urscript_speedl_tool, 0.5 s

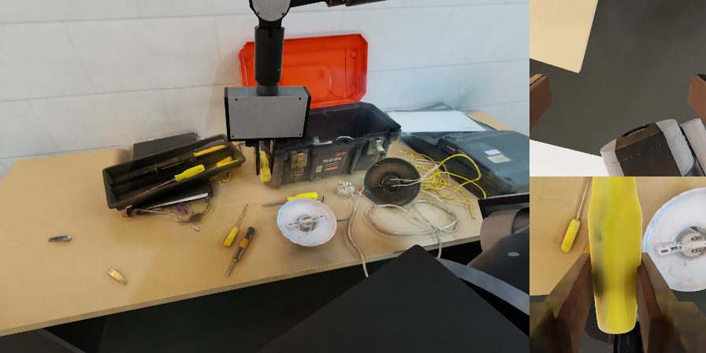R -1 340 403, -3 100 -2, 99 4 11, 19. L -612 261 76, -1 100 -1, 50 0 -86, 74. Base. Head -30 42. Camera 539, 0 67 74, 100 0 0

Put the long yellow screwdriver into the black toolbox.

speedl(in_tool([0.114, 0.039, -0.019, 0.04, 0.01, -0.52]), a=5) # right
rq_move(254) # right
speedl(in_tool([0.000, 0.000, 0.000, 0.00, 0.00, 0.00]), a=5) # left
rq_move(0) # left
set_base([0.000, 0.000, 0.000])
set_head([0.00, 0.00])
